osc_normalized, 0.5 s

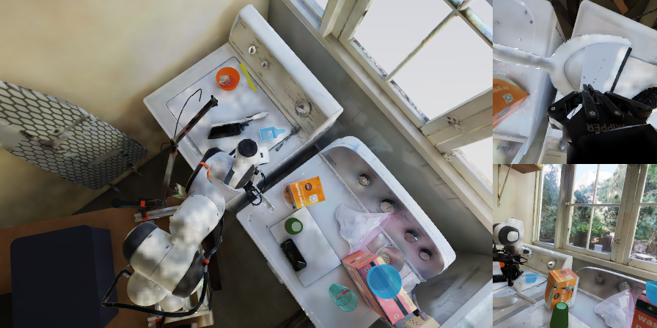R 371 355 83, -1 -1 -100, -68 73 0, 4. Camera 320 123 1345, 4 19 -98, 98 -20 1

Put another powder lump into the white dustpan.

[-0.007, -0.003, -0.003, 0.000, 0.000, 0.000, 1.00]
